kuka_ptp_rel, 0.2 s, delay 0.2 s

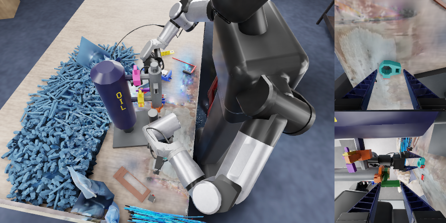R joints -47 -54 76 -71 -2 -71 45, 298 -41 183, -4 100 3, -1 3 -100, 52. L joints -37 49 -49 -113 53 89 -47, 281 162 29, 0 0 -100, 97 -25 0, 69. Camera 278 469 887, -3 -53 -85, -100 5 0

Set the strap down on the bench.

R: GRIP(50.5)
L: PTP_REL {A1 0.29, A2 -0.29, A3 -0.37, A4 0.78, A5 -0.55, A6 -0.72, A7 0.37}
L: GRIP(69.9)
